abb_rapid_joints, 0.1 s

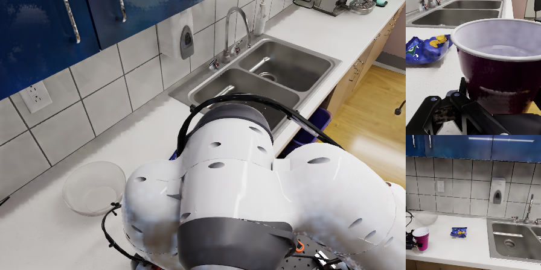R joints 37 44 -6 -128 -67 105 -10, 420 -23 73, 21 -95 -24, -98 -21 -1, 73. Camera 130 334 881, 44 -54 -72, -78 -63 0
MoveAbsJ [36.7,44.2,-6.1,-128.5,-67.4,105.5,-10.3], vmax, fine, tool0;
g_MoveTo 72.6;

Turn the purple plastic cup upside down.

MoveAbsJ [35.7,43.8,-7.4,-125.6,-70.1,105.6,-14.5], vmax, fine, tool0;
